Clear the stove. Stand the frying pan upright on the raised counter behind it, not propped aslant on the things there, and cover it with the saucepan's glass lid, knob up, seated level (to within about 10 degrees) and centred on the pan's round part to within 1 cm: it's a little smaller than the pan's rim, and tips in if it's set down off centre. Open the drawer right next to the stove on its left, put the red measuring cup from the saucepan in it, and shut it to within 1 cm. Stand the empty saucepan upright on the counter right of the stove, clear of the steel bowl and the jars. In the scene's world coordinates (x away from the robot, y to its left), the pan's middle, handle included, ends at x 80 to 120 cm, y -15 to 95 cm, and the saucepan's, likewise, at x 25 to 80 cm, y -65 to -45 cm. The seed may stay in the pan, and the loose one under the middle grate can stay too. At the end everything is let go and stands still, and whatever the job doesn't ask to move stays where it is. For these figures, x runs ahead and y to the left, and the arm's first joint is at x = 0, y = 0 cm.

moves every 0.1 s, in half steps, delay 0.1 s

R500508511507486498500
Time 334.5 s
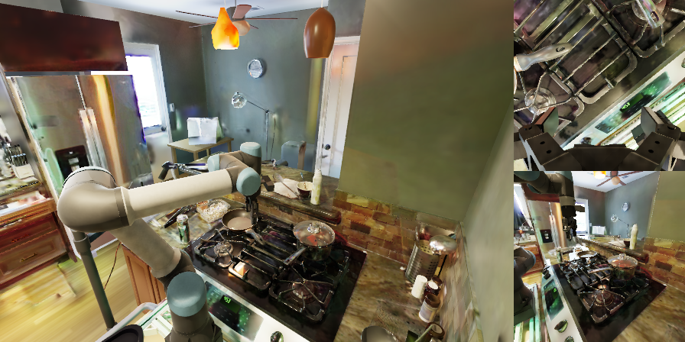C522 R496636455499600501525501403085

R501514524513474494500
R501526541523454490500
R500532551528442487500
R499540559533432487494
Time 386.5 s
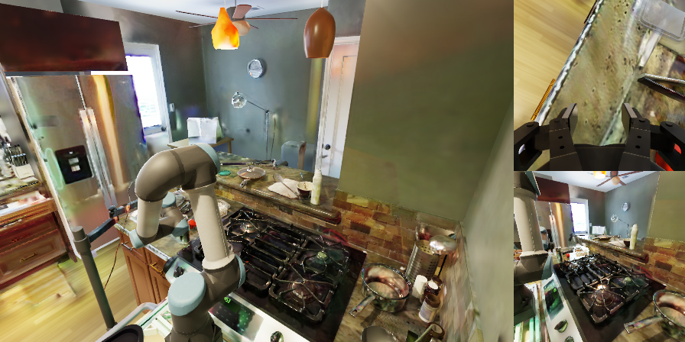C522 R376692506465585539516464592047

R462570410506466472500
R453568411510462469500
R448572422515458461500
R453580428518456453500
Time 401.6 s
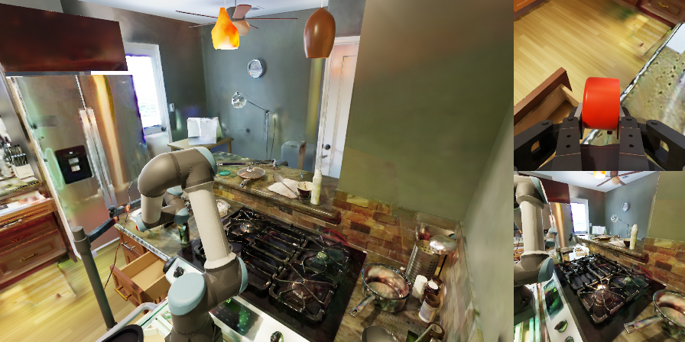C522 R351689507434575496489496599028

R430540415505474498490
R450564425507476488490
R467584434509480482490
R495604451513486473490
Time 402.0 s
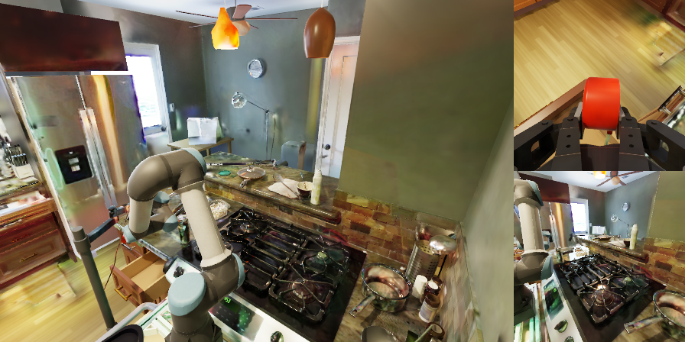C522 R339700491440579489472492596028

R511608461514488469490
R522594476513490471490
R521574484511492476490
R514540492505496487490
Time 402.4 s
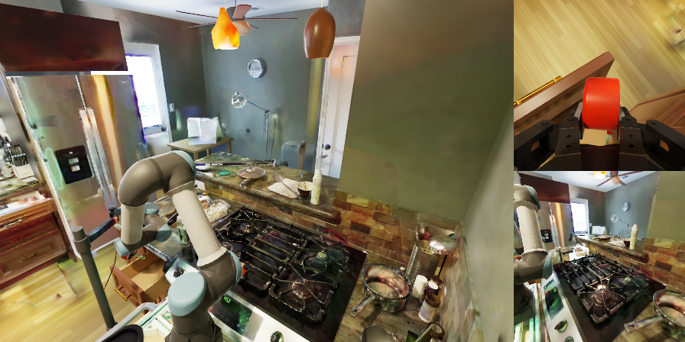C522 R341715486454588492465490593028

R506520496502500494490
R501504498
R503504499
R503504499
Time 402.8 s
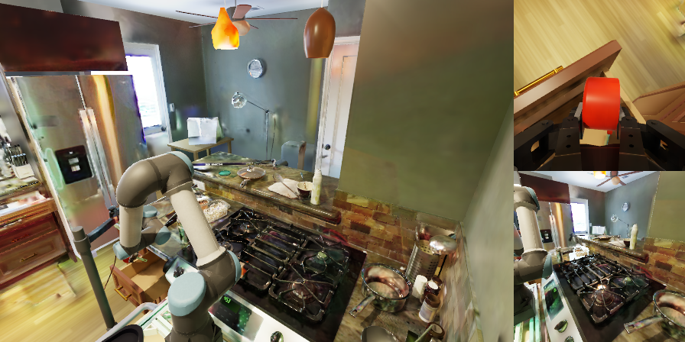C522 R342718485457590493463489592028

hold
hold
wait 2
R511520500503498493490
R522540500508498484490
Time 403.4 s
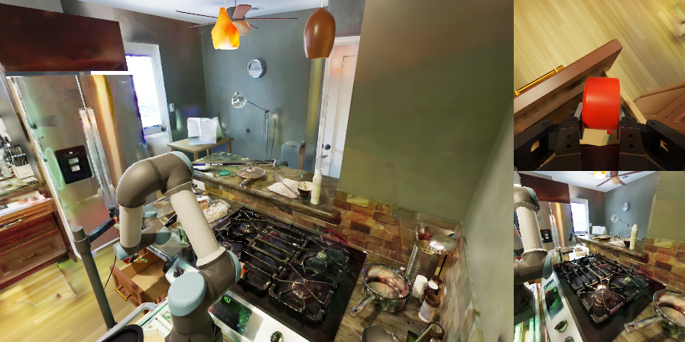C522 R342719485458590493463490592028

R536560497511498476490
R545566496511498472490
R549570491506500472490
R549570484504500474490
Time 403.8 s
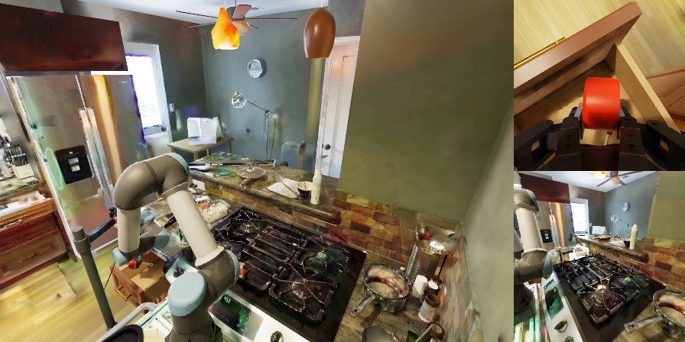C522 R348729485471596498461490591028

R546568475498504478490
R544566468495506479490
R531560465493506485490
R522554466492506486490
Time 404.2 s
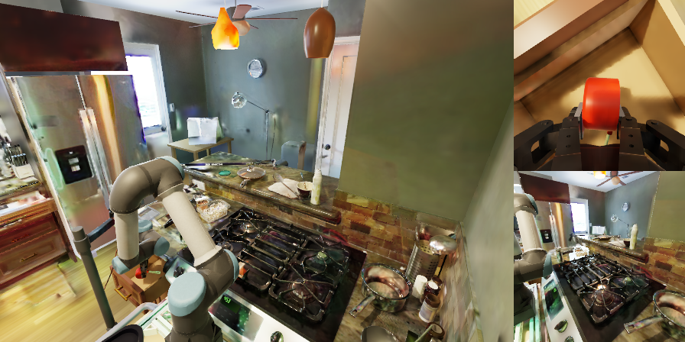C522 R357743480486599497463497593028

R509544478494502493490
R506538490
R500534500
R501534503
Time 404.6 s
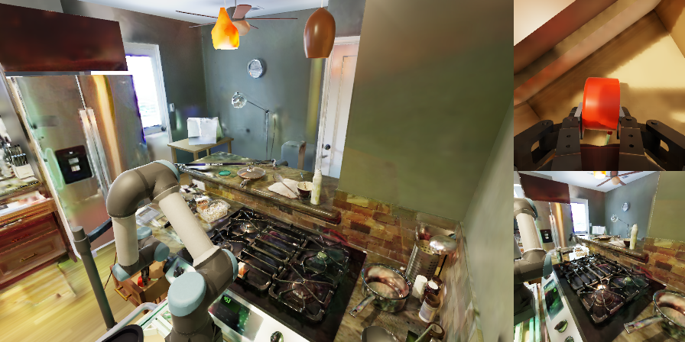C522 R359749477489599495464501593028

R500520504
R501508503
hold
hold
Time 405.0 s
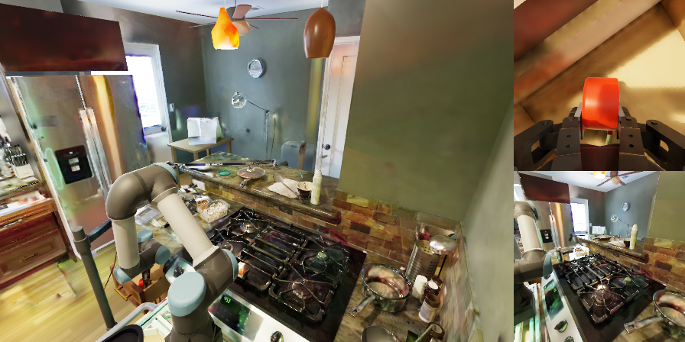C522 R359753477489599495464501593028

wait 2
R499498502500502500520
R499498502500502500520
R499498502500500500520
R497498501502500501514
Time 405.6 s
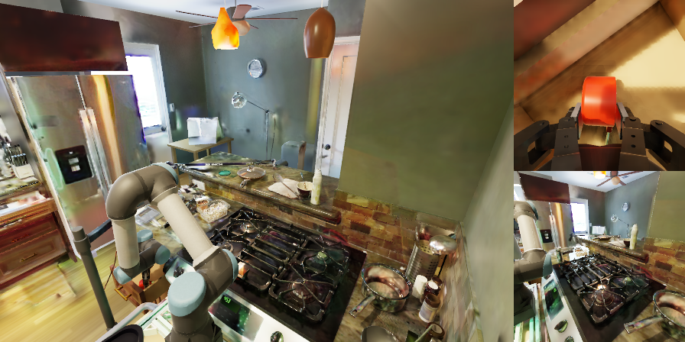C522 R359753477489599495464501593045

hold
hold
hold
hold
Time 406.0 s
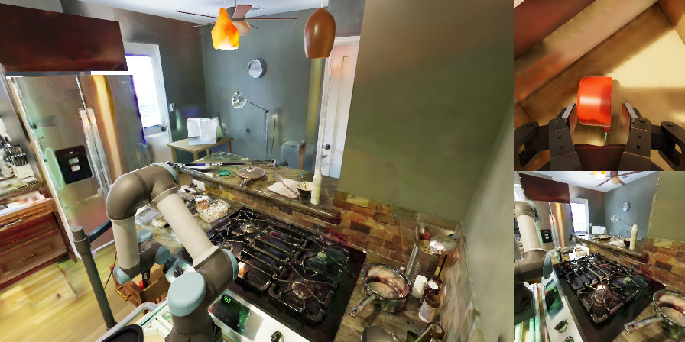C522 R359753477489599495464500593048

R502474501
R506448502
R498418499507490503495
R488408498517482506495
R469402490534470513483
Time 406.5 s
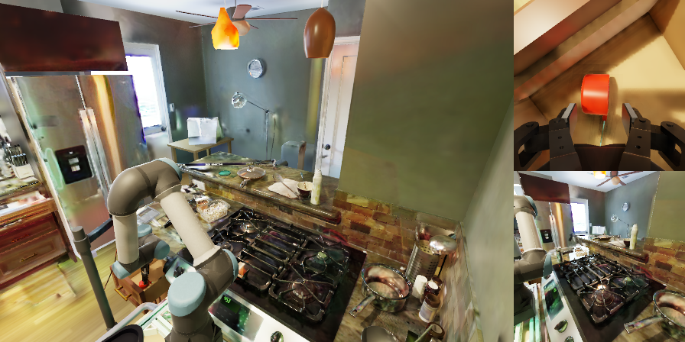C522 R359743477488599498461497592045

R458404486547466518488
R446410479550466519479
R440414479547470518490
R431436463533472515485
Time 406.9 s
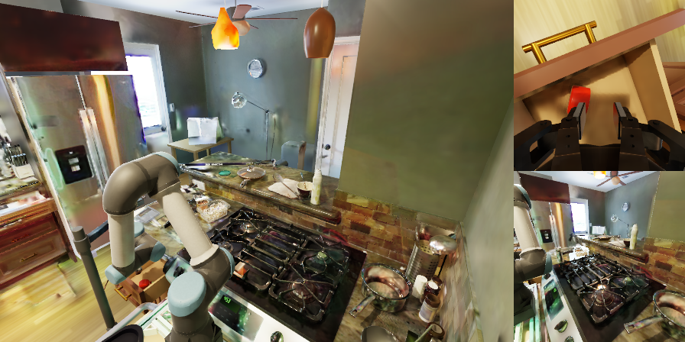C522 R351725475475595521446469578026

R425456445523472513494
R431490424513472505490
R438508416509470499495
R475546426508472486491
